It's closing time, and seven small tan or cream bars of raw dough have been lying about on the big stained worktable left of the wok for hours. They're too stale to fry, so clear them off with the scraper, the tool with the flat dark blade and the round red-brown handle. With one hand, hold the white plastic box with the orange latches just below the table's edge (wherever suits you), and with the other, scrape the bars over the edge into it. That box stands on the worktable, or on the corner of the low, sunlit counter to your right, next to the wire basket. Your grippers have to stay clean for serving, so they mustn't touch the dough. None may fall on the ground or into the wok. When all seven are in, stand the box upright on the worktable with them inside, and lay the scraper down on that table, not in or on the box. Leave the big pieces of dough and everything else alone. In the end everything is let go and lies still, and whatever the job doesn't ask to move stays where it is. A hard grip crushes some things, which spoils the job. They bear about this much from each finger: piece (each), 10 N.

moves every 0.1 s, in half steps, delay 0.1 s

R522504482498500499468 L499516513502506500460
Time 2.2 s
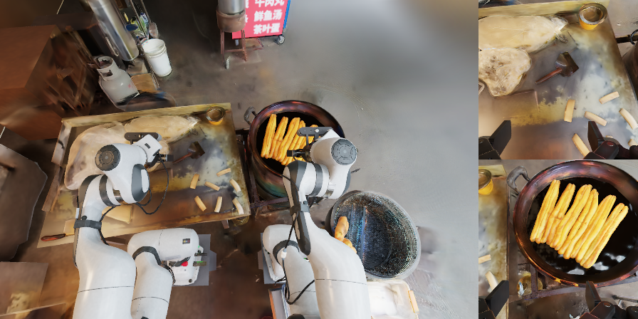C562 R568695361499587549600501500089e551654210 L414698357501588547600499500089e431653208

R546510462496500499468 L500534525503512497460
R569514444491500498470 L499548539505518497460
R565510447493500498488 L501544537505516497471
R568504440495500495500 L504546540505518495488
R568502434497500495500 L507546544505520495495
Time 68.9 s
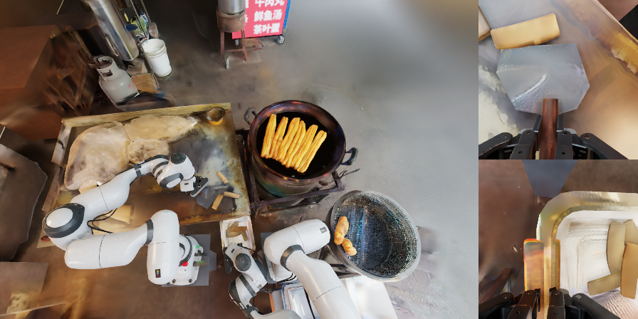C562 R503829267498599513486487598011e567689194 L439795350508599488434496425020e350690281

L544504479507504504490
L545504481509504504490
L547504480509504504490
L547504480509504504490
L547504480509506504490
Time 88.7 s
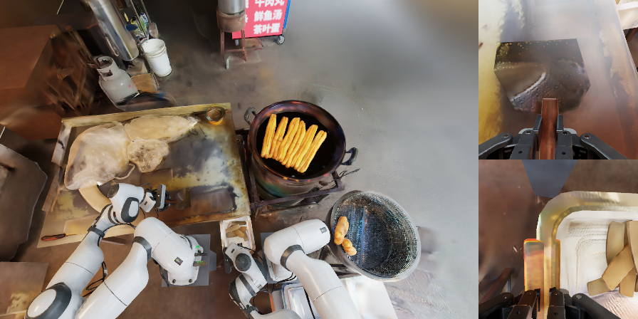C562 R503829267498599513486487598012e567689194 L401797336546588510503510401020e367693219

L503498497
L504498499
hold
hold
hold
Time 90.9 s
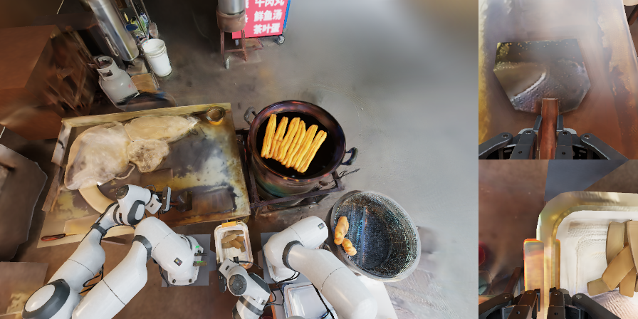C562 R497810250499599515485485598012e572662207 L402802334536593509502509400020e366690221

R520396481 L498508509500498500524
R520398481 L497504505500498500514
R517402484498500499490
R515406484
R506404490502498500490 L500490498
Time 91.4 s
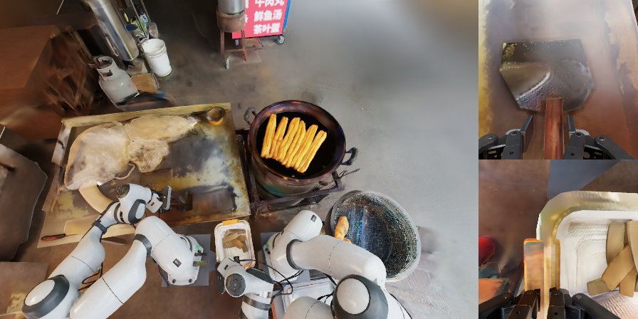C562 R499793249502599513486488598012e577643226 L401804336535593509503509400044e364690223

R490398500507498502490 L500480498
R470398536512498507490 L495454497
R459400568516500508490 L493430496
R454422598519500510490 L493406489
R450442615519498510490 L494396477
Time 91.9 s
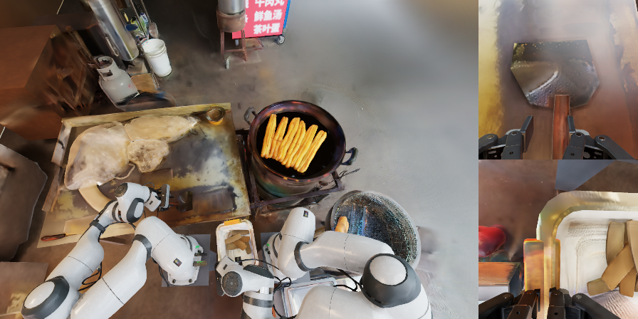C562 R502778248509599509485492599012e595647234 L400799338535593512504511401044e366689222

R457462603516498506490e510580417 L499414469496506499500
R462472606516500504490 L500416465496506499500
R464480604515500501490 L502414467495506497500
R468482588515498501490e451518442 L503424468495506497500
R465484593515498501490 L503448472496506499500
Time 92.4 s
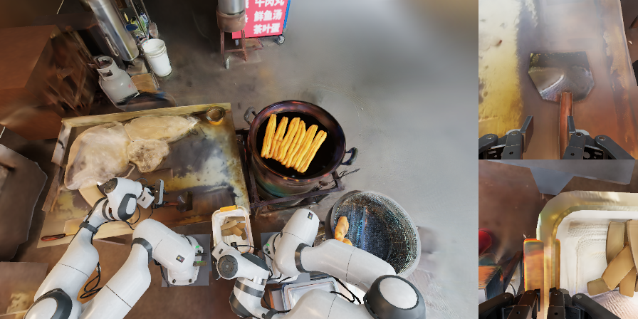C562 R497774264507599513486488598012e595657223 L397783338534593512505511401044e372684216

R460484596515496502490 L510472475495506497500e523500478
R458484582513494503490 L515486476497506495500e515506484
R455488585512494505490 L518490479496506493500
R451490584510494506490e403478474 L517488484499506494500
R449490578508494506490e403478481 L517488484499506494500
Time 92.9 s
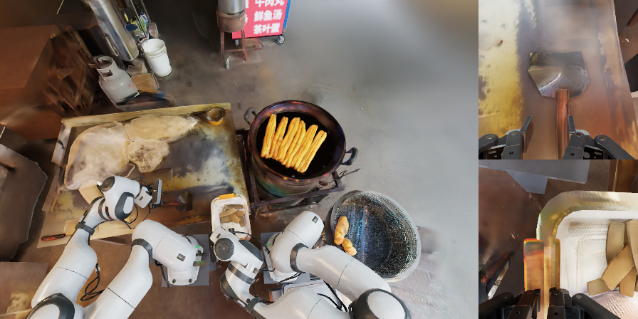C562 R494773280507598516487485598012e582656215 L396779336533594511505510401044e375682214

R446492581506494507490 L513488486499504494500
R438490583504496509490 L508490492
R433490572504494509490 L503492497
R427490573502496510490 L502496501e500522490
R422492575501494512490 L503498503e498524492
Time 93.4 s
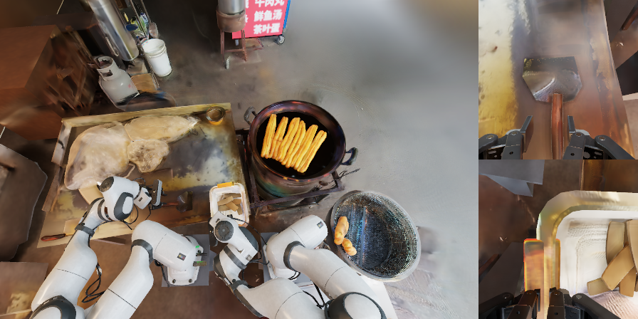C562 R491774296505598518487483598012e564651214 L398778334535593509503508400044e376682213

R423490571503494512490 L502498508
R422492577501494512490e380462550 L500498508
R423494581501496512490e381464560 L498500507
R424492576503496512490 L495502503
R425496572503496512490 L492504502
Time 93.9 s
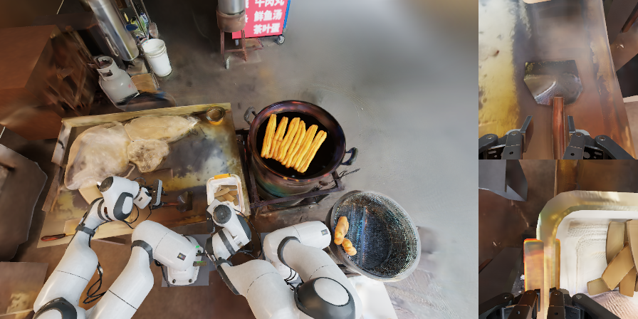C562 R487775308502599517487484598012e546644220 L399777334537593509502509400044e376684212

R429496563502496510490 L492506500
R433496554504496509490 L494506499
R438492540504494507490 L496506501e498512499
R441490537506494507490 L498506500e497514497
R443490537508494506490
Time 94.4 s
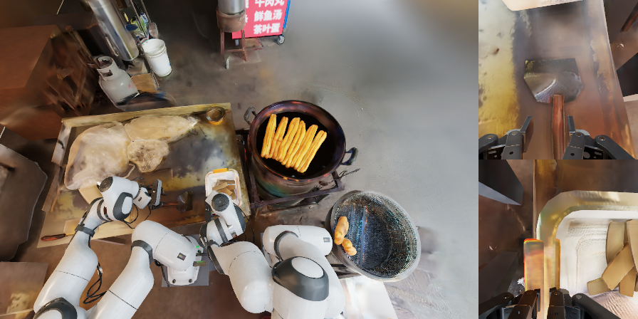C562 R483777319501599515488485598012e532640231 L398777334536593509503509400044e376685212

R446488538508494506490 L503500503
R448488540508494506490 L501498504
R448486540508494506490e468502520
R447486538508494506490e470502520
R447486538508494506490
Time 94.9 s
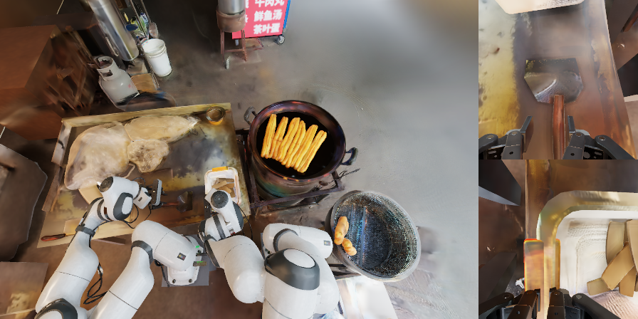C562 R482779322501599515488485598012e527639235 L398778335536593510503509400044e376687211

R447486534508494506490
R447484527506494507490 Le498508499
R448482523506494507490 Le498508499
R449480521506494509490
R451480518506494507490
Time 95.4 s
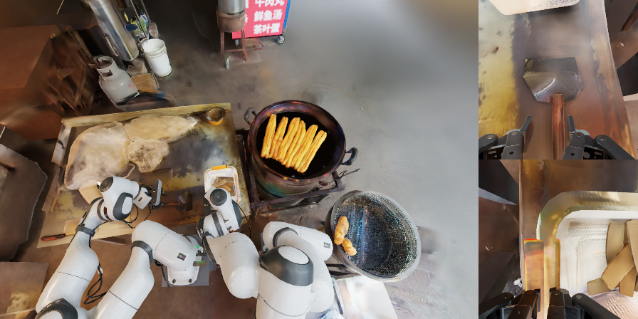C562 R482780324501599515488485598012e524639236 L398778334536593509503509400044e376687211

R453480518506494507490
R459484516506496507490
R472490513505498503490
R489496507
hold
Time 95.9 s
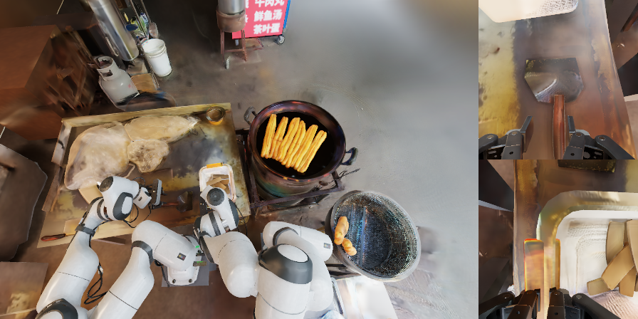C562 R475777327497598518486482597012e524639237 L398777335536593510503509400044e376688211

R504500501
R506502499
R504502499
R504502499
R504500499
R504500499
R504500499
R504500499
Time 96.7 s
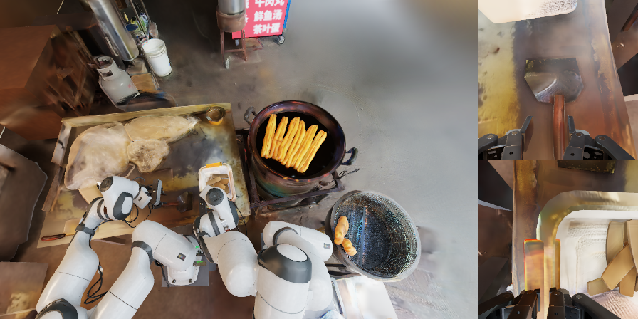C562 R475777327498598518486482597012e523639238 L398777335536593509503509400044e375688211

R504500499
R504500499
hold
R501508498
R501514498
R500522498
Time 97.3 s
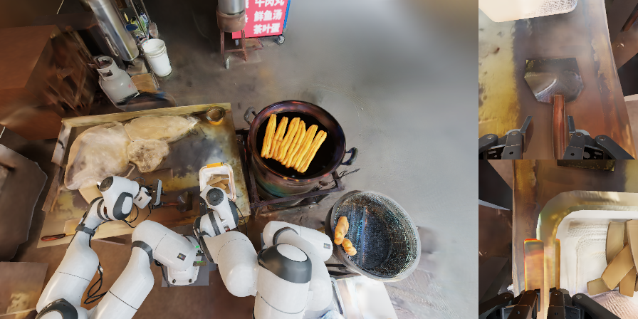C562 R476778327498598518486482597012e523639238 L398777335536593509503509400044e375688211

R498524500
R496524501
R494522501
R492518500498500507490
R487516499498500507490
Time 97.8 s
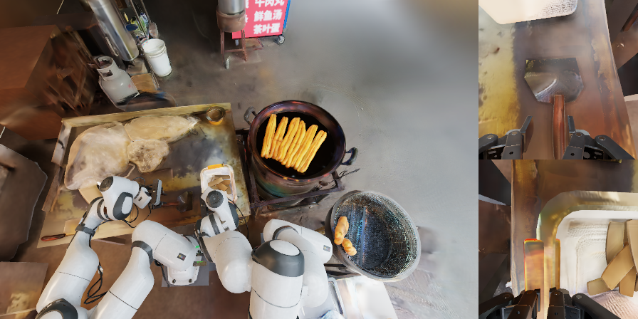C562 R477782327500598519485481597012e520640240 L398777335536593509503509400044e375688211

R485512499498500507490e487500515
R485510498498500507490e486502510
R485506499498498507490
R484504502498498507490
R483502504499496506490
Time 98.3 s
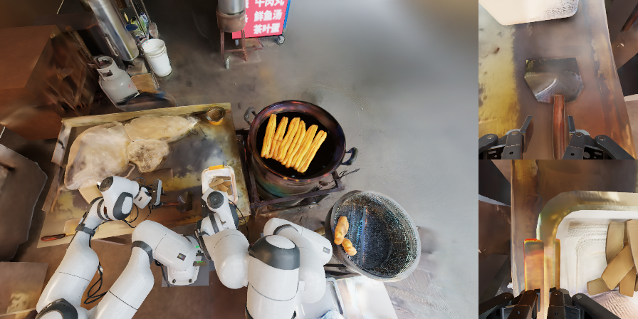C562 R478784326500598519487481597012e519639242 L398777335536593509503509400044e375688211

R483500504499496506490
R482500502499496506540
R484500502498498507540
R484500502498498507540
R491502496495498503527
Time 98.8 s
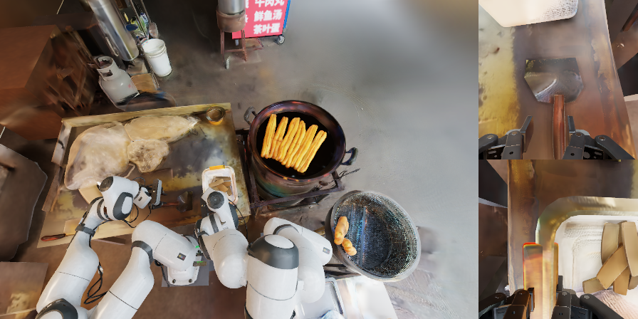C562 R476784327499598520487480597031e518639242 L398778335536593509503509400044e375688211

R496504493496498501513
R501506489
R503506489
R504504491
R505504495
